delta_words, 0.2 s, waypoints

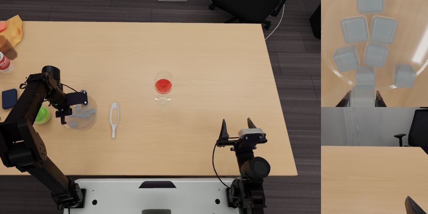R 287 744 270, -7 2 100, 100 3 7, 88. L -375 852 356, -1 100 1, 22 1 -97, 24. Camera 904, 1 91 40, 100 -1 0

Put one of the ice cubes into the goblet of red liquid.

R right 0 L right 17 up 51 away 2 tipaway 3 ccw 2 tipright 3 close 7
